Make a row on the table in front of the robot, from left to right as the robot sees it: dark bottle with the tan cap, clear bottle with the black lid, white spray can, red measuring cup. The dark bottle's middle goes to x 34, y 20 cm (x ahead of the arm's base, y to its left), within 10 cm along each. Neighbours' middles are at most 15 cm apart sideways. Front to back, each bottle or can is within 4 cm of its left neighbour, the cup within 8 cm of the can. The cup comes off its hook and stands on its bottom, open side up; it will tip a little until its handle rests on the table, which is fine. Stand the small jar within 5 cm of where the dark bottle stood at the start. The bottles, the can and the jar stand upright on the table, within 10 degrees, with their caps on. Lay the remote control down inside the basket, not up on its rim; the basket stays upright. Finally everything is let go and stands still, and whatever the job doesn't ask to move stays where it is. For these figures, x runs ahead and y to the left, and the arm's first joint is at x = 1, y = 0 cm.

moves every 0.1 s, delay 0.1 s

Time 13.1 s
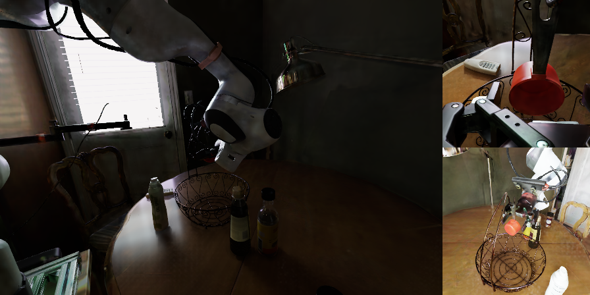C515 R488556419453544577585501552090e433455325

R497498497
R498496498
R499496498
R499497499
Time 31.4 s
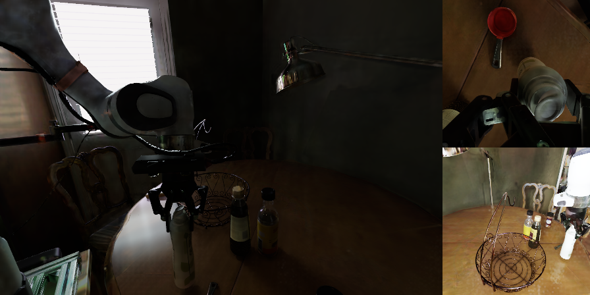C515 R473577342498597476400498500052e396446296

R500508500504496497490
R501509500504497497490
R501509500503497498490
R501506499503498498490
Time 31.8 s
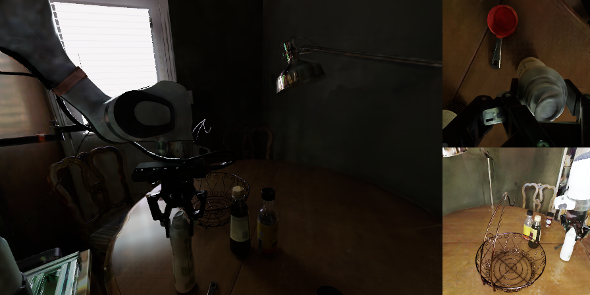C515 R473580341499597477400498497052e397446297

R502503499503498498490
R502501500503498498490
R502501500503498498490
R502501500503498498490
R502501500503498498490
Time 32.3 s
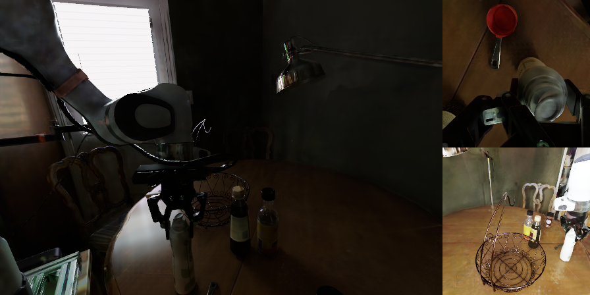C515 R473581341499597477400498497052e397446297

R501501499503499498490
hold
R498501499
R497500499
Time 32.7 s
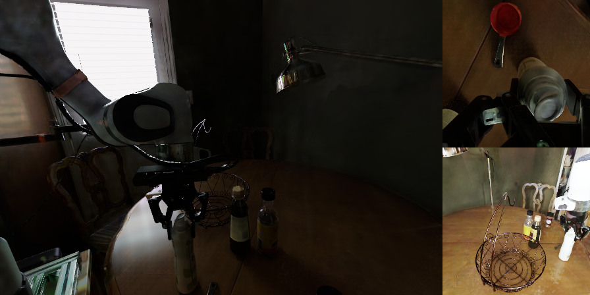C515 R474581341501598478400500496052e397446297

R497500500
R498500500
R498500500
R498500501
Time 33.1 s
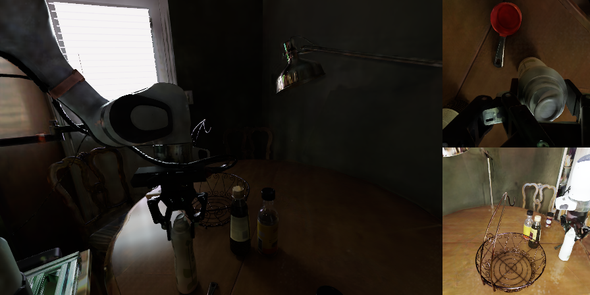C515 R474581341501598479400500496052e396446296

hold
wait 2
R498500501500500500532
R498499501500500500532
R498498501500500500532
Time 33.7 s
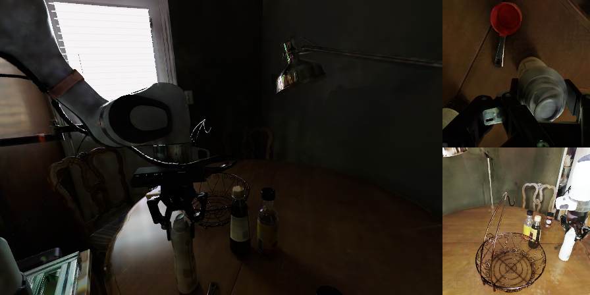C515 R474581341501598479400500496060e396446296

R499495501500500500524
R501481505500500500515
R501468507500500500506
R495452516498496500500
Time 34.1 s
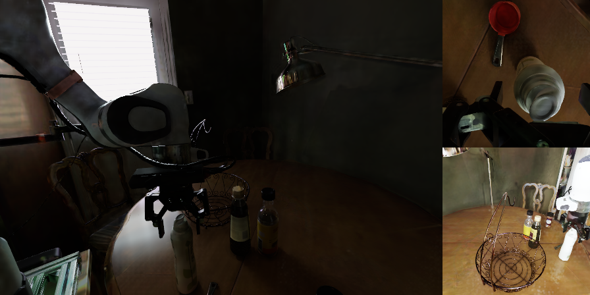C515 R473580342502598480400501495084e394446295

R489440524497491501500
R476444537495482500500
R465452545493474499500
R456474549490469498500
